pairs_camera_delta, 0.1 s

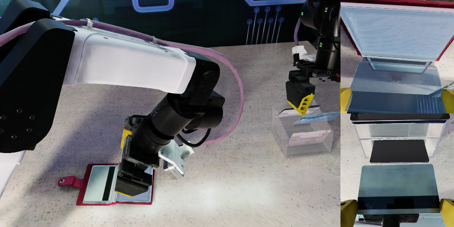R 300 -10 553, 6 90 44, 99 -10 6, 84. L -92 99 548, -57 59 56, 1 69 -72, 92. Camera 495, -4 -75 -66

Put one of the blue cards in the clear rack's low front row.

R: position x=+0 y=+1 z=+9 rotation rx=-0.5 ry=+0.0 rz=+0.0 grip=-3 | L: position x=+2 y=+1 z=+1 rotation rx=-0.1 ry=+0.3 rz=-0.2 grip=-3
